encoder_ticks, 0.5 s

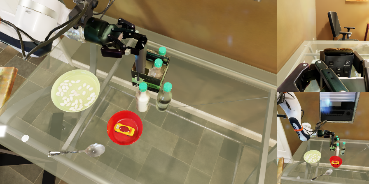R joints 10 27 23 -125 -125 100 -30, 665 175 225, 91 -41 -1, -41 -91 -1, 51. Camera 639 -186 633, 3 45 -89, 100 -7 0
2159,2351,2310,624,623,3185,1709,51

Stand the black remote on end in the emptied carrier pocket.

2173,2410,2296,648,601,3157,1732,11
